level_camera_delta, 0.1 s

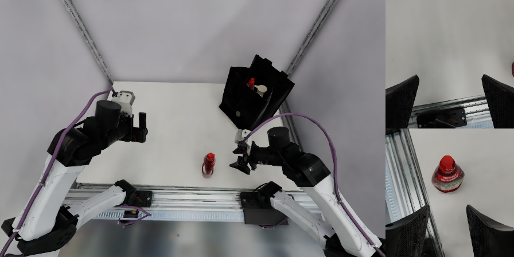R 153 612 235, -80 53 29, 34 0 94, 54. L -219 533 322, 14 63 76, 98 1 -19, 86. Camera 855, 0 86 52, 100 0 0

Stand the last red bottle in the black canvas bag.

R497502501500499500501 L500500500
